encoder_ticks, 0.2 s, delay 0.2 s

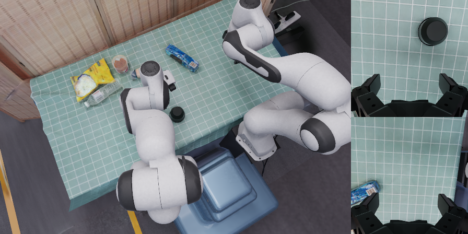R joints 0 -41 -1 -154 0 112 45, 322 -256 309, -2 0 -100, -100 2 2, 85. L joints -22 -26 1 -163 0 137 23, 328 121 195, 1 -2 -100, -100 -2 -1, 85. Camera -103 253 1368, 26 -14 -96, -47 -88 0
2044,1577,2040,291,2045,3322,2565,85,1800,1747,2055,198,2042,3611,2312,85

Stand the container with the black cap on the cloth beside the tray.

2044,1577,2040,291,2045,3322,2565,85,1634,1911,2037,133,2044,3829,2117,85
